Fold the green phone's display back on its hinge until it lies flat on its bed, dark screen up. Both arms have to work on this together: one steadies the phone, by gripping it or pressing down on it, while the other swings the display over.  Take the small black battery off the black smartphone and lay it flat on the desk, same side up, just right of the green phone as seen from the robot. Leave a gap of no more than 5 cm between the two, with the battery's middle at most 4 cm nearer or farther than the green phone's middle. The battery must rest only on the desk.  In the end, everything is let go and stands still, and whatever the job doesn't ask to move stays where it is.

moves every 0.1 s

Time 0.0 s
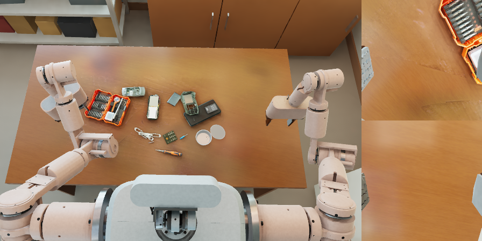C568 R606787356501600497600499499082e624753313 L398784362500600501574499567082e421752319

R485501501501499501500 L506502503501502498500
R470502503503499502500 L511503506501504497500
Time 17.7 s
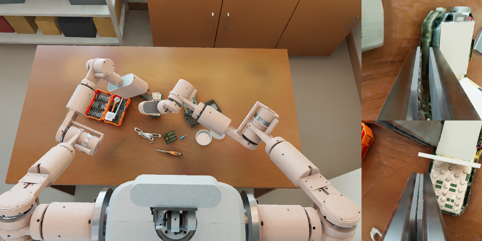C568 R471800380469587538595525519000e562733322 L469813395558581499581442498005e406744328

L498503500
L498504500e493500500
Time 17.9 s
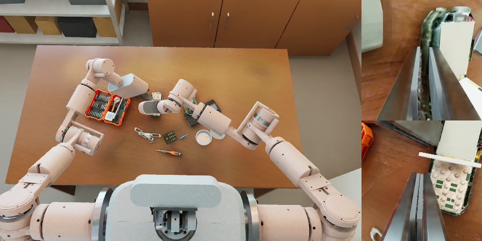C568 R471800380469587538595525519000e562733322 L469813395559581499581441497005e405744328

L499503499e493500500
L498502499
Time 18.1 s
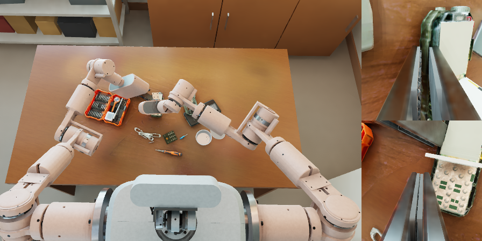C568 R471800380469587538595525519000e562733322 L470813395559581499581441497005e405744328

L498502500
L499502499
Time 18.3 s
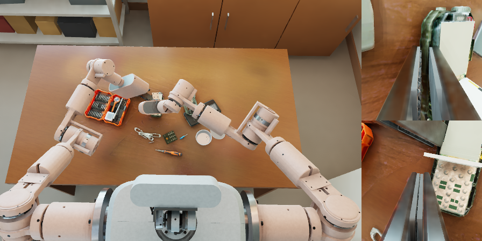C568 R471800380469587538595525519000e562733322 L470813395559581499581441497005e404744328

L499502499
L499502500
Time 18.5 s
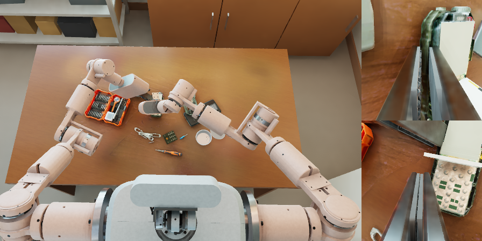C568 R471800380469587538595525519000e562733322 L470813395559581499581441497005e404744328

L498502500
L498502499
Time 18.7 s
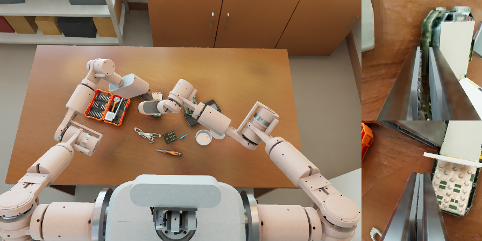C568 R471800380469587538595525519000e562733322 L470813395559581499581441497005e404743328

L499502499
L499502500
L499502500
L498502499
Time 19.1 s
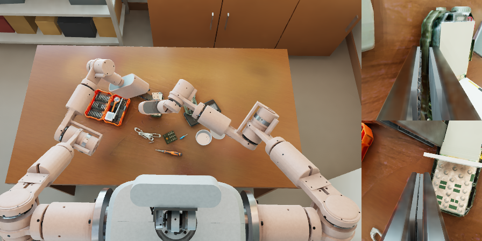C568 R471800380469587538595525519000e562733322 L470813395559581499581441497005e404743328

L498502499
L499502499
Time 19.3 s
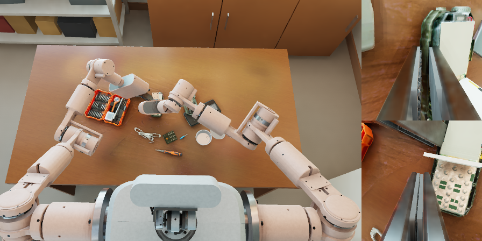C568 R471800380469587538595525519000e562733322 L470813395559581499581441497005e404744328

L499502499
R508501506 L499502500
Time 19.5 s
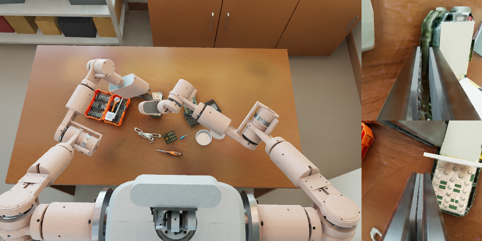C568 R472800380469587538595525519000e563733322 L470813395559581499581441497005e404744328

R517502511 L499502500
R514502516501500502500 L498501499
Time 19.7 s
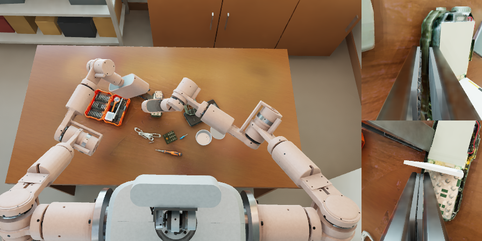C568 R475801382470587538595525519000e564733323 L470813395559581499581441497005e404743328

R506501519501501503500 L498502499
R502503519500501503500 L499502500
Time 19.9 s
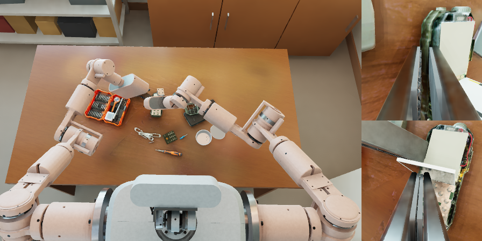C568 R476801387467586539594527519000e566734323 L470813395559581499581441497005e404744328

R501505518500500504500
R502508517500500504500 L499502499
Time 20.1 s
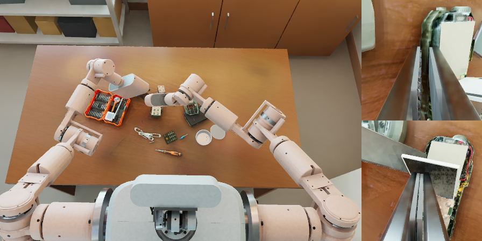C568 R476802391464585539593530520000e567734324 L470813395559581499581441497005e404744328

R502511515500501503500 L499502499
R501513511 L499502500
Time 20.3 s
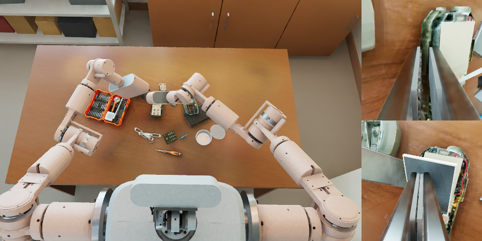C568 R477805394463584540593531519000e567734324 L470813395559581499581441497005e404744328

R501512508500500502500 L498502500
R500508505 L498502499
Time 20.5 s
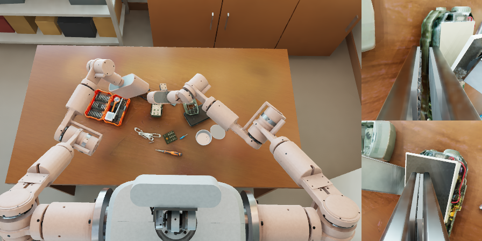C568 R476807395462584540592533520000e566734323 L470813395559581499581441497005e404743329

R501506503 L499502499
R500505502 L499502499
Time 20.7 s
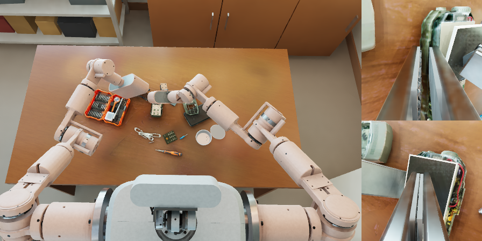C568 R477808396462584540592533519000e566734323 L470813396559581499581441497005e404744328

R500504502 L499502499
R500502501 L499502499
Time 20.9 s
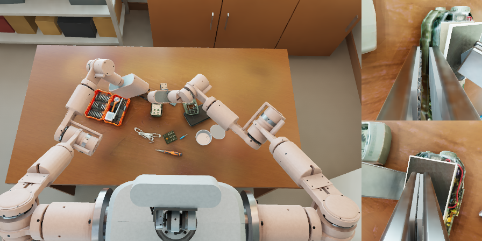C568 R477808396462583539592533519000e566734323 L470813396559581499581441497005e404744328

L499502499
L499502499
L499502499
hold
L499502499
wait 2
L495498500
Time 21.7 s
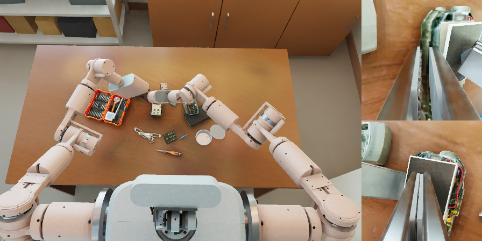C568 R477808397462583539592533519000e566734323 L470813396559581499581441497005e404744328

R500501499 L490494501
R500501498 L486490501
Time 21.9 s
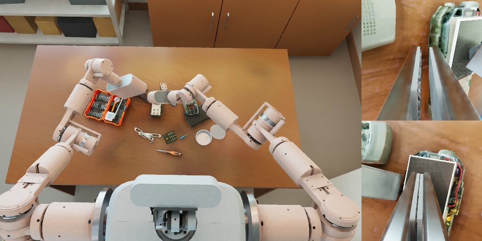C568 R476808396461583540592533519000e566734323 L466812395558582498582442497005e403743329

R500502499 L485488500
R500502499 L487488500
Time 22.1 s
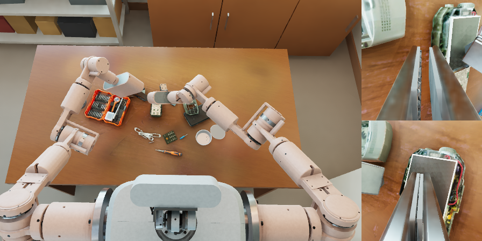C568 R476809396461583539592533520000e566735323 L463810395558582498582442497005e401743329

R500502500 L489491499
L493495500
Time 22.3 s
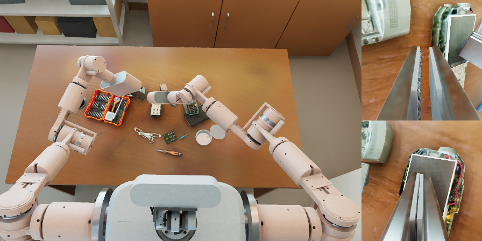C568 R476809396461583540592534519000e566735323 L462808395558582498582442497005e399743328

L498499500
hold
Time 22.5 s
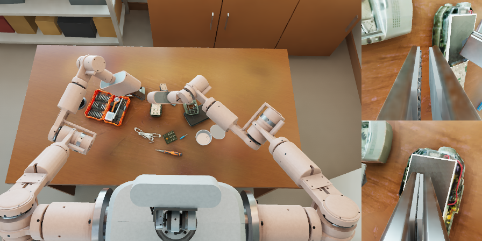C568 R476809396461583540592534519000e566735323 L461807395558582498582442497005e399743328

hold
R499500498
R497500496
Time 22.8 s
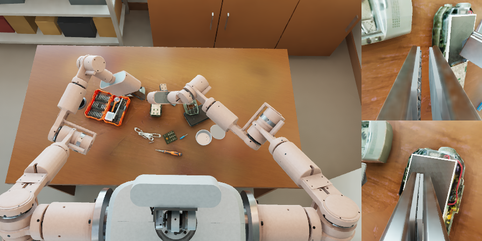C568 R476809396461583540592534520000e566735323 L461807395558582498582442497005e399743328

R498500497
R499501498
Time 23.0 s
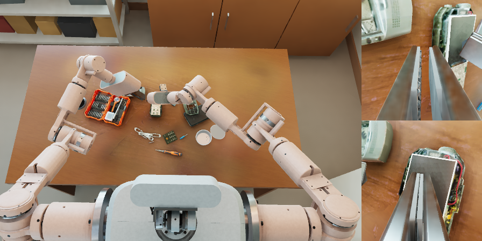C568 R476809396462583540592533520000e566735323 L461807395558582498582442497005e399743328

R498501497
R497501496
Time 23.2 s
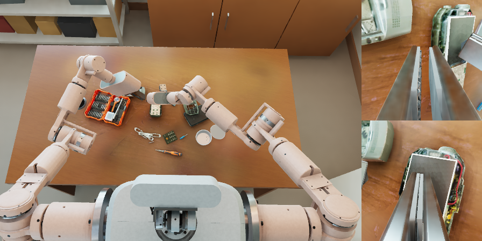C568 R476809396462583540592533520000e566735322 L461807395558582498582442497005e399743328

R497501496
R498501497
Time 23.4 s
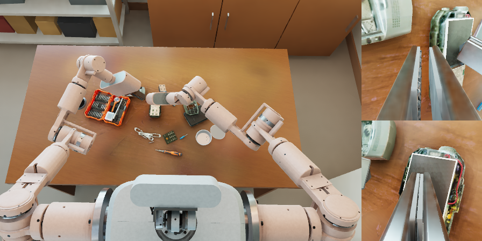C568 R475809395462583540592533520000e565735322 L461807395558582498582442497005e399743328

R498501498
R499501498
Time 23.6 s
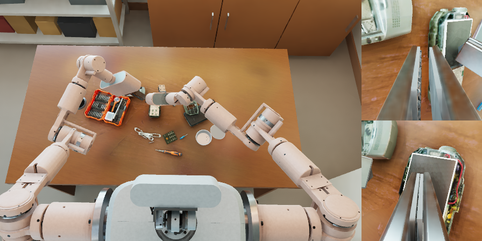C568 R475809395462583540592533520000e565735322 L461807395558582498582442497005e399743328

R499500497
R499500497
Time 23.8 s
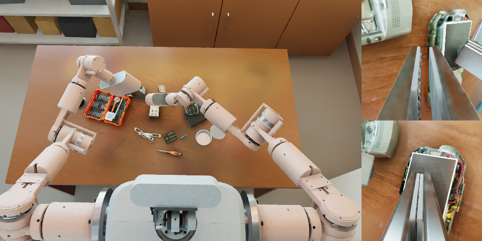C568 R474809394462583540592533520000e565735322 L461807395558582498582442497005e399743328

R498501498
R498501498
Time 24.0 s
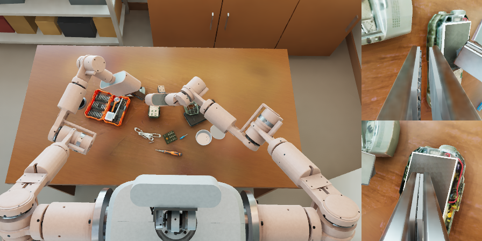C568 R474809394462583540592533520000e565735322 L461807395558582498582442497005e399743328

R499500498
R499501498
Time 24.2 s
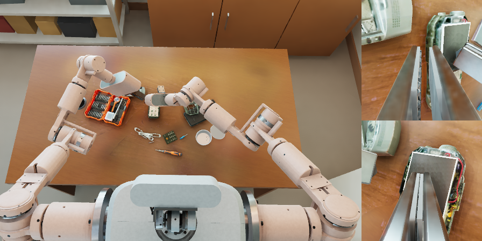C568 R474809394462583540592533520000e564735322 L461807395558582498582442497005e399743328

R498501497
R498501497
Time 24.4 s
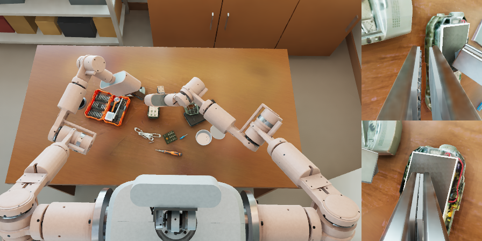C568 R473809393462583540592533520000e564735322 L461807395558582498582442497005e399743328

R499501498
hold
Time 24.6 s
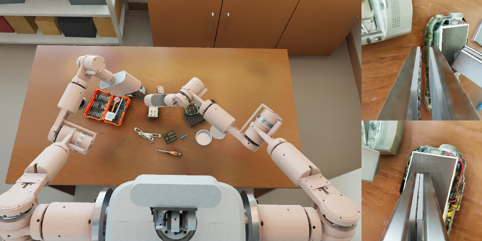C568 R473809393462583540592533520000e564735322 L461808395558582498582442497005e399743328

hold
hold
hold
R500500500
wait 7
R502488499 L497488500
R505476499 L494475499
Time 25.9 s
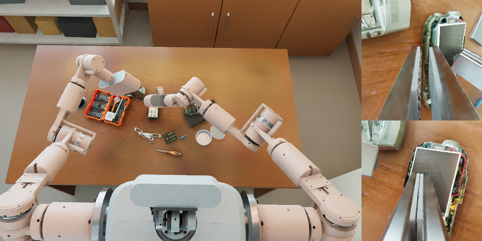C568 R473808391462584539592533519000e564735322 L461806395558582498582442497005e399743328

R521470500501498497500 L475471497502499509500
R539469499500496494500 L456471494504498518500
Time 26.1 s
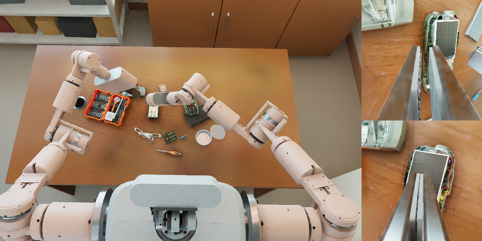C568 R479800390463585538593531521000e570734325 L454797394551586500586449498005e395743328

R552481499500495491540 L445478492506499522540
R559493498500494490540 L441486491506499524540
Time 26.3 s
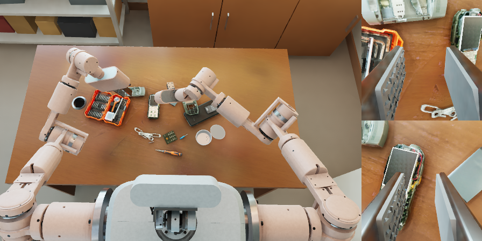C568 R490796390468587536594524525031e579734328 L442793392535594504594465497037e391743328

R561498497500494490540 L446489492506499522540e489502497
R562499498500494490531 L451490492505499520538e492502497
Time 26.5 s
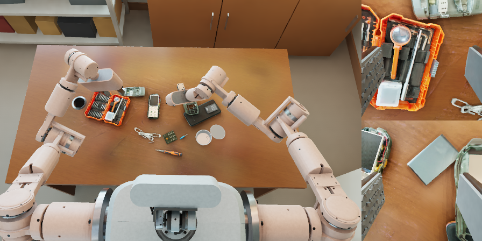C568 R502797388473590534594517530062e587734329 L431791391520598509598480497071e389743327

R561498497500494490515 L461492493503499516519
R560498497500495490500 L468493495503500513500
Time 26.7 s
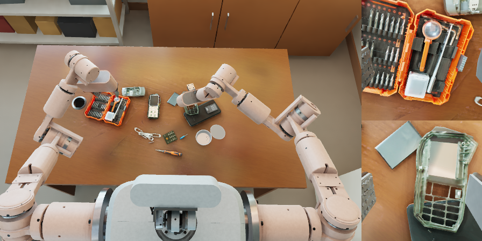C568 R512797387476591533593512533070e594733330 L425790390511599510599489497081e387743327

R554500498500495491500 L477494496503500509500
R549501498499496492500 L484496497502500506500
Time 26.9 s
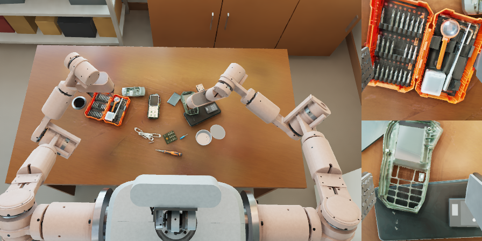C568 R526797386482593531592505538070e602732331 L419788389503599513600497497081e385742327

R539504498500498494500e523504496 L492499499500499503500
R531508500500498496500e519508494
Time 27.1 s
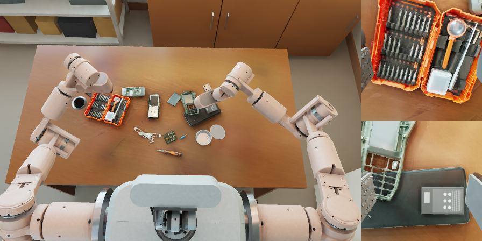C568 R533797386486594532592501540070e607732330 L417788388501599513600499498081e385742327

R520510499
R513509500
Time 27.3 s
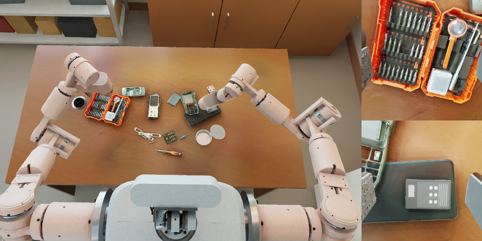C568 R537799386487594531591500541070e610734329 L417788389501599513600499498081e385742327

R506504501
R502501500
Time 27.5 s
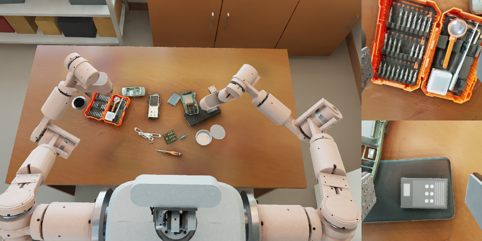C568 R538800386487594531591500540070e611734329 L417788389501599513600499498081e385742327

hold
hold
R502510501499501500500
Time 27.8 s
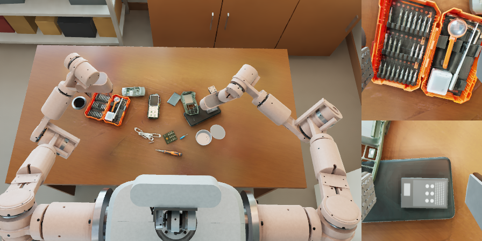C568 R538801386486594531592500540070e611734329 L417788389501599513600499498081e385742327

R504521500498501500500
R503524499
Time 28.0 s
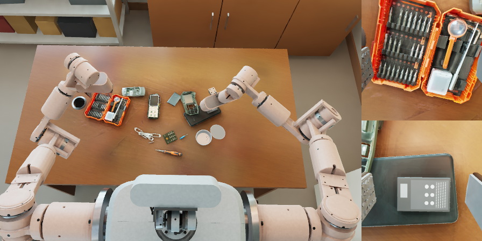C568 R539805386486595529592501540070e611736328 L417788389501599513600499498081e385742327

R501521499499501499500
R500515499
